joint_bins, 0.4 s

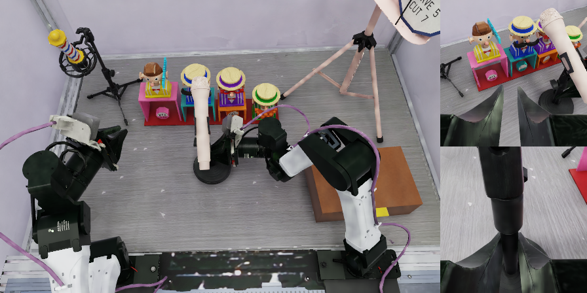R joints 37 120 48 67 -48 -2, 301 74 86, 9 99 -6, 99 -10 -3, 16. L joints 11 26 42 -17 35 2, 234 249 325, 91 -41 -4, -41 -91 -2, 14. Camera -167 13 957, 49 3 -87, -2 -100 -4

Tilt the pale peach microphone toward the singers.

118 118 115 131 114 125 147 128 128 128 128 128 128 175
